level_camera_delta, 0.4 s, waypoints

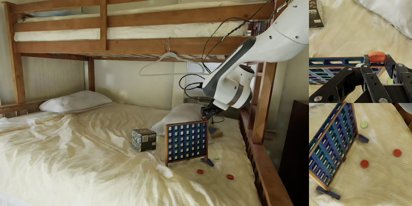R 288 253 898, -23 78 58, 93 -1 38, 30. Camera 609, 1 20 98, 100 -4 0

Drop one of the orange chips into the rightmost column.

R500501500500499499517
